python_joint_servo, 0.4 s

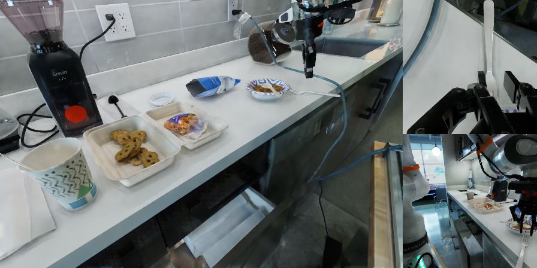R joints -45 -2 9 -137 -11 128 -47, 348 -294 74, -19 -7 -98, -31 95 0, 25. Camera 242 450 303, 52 -65 -56, -81 -58 -8
arm.servo_j([-0.787, -0.042, 0.159, -2.392, -0.193, 2.229, -0.828])
arm.gripper.move(0.025)

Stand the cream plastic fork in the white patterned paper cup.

arm.servo_j([-0.798, 0.027, 0.156, -2.430, -0.222, 2.324, -0.807])
arm.gripper.move(0.026)
